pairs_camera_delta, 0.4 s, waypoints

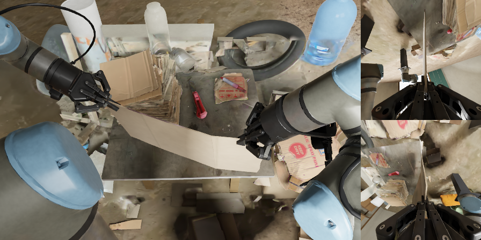R 144 48 646, -37 36 86, -9 90 -42, 4. L -172 -37 736, 83 49 27, 39 -85 35, 4. Camera 864, -10 -63 -77

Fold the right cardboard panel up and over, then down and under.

R: position x=+7 y=-14 z=+7 rotation rx=+2.7 ry=+7.5 rz=+17.4 grip=-4 | L: position x=-3 y=+10 z=-6 rotation rx=-1.2 ry=-5.5 rz=-10.0 grip=-4
